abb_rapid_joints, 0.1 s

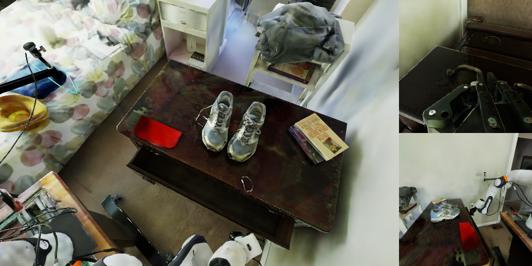R joints -62 81 9 -83 -49 195 -33, 507 -490 -230, 50 -22 -84, -26 89 -39, 12. Camera 378 -298 709, 35 30 -89, 66 -75 1
MoveAbsJ [-62.3,80.6,8.8,-83.1,-49.1,195.1,-32.7], vmax, fine, tool0;
g_MoveTo 12.0;

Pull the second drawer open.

MoveAbsJ [-65.7,77.3,7.1,-88.6,-51.2,196.1,-33.0], vmax, fine, tool0;
g_MoveTo 0.0;
